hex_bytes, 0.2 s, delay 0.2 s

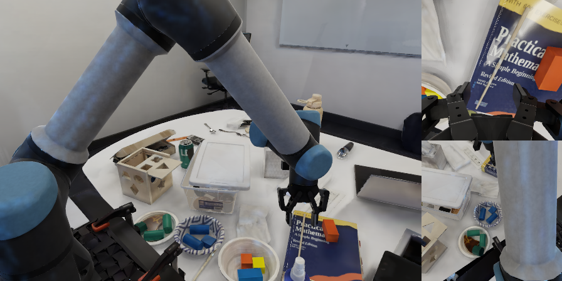R 239 538 572, -3 93 -37, 100 2 -5, 55. Camera 641, -1 44 90, 100 3 0

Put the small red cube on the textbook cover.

71659E8537D99CE7B6596
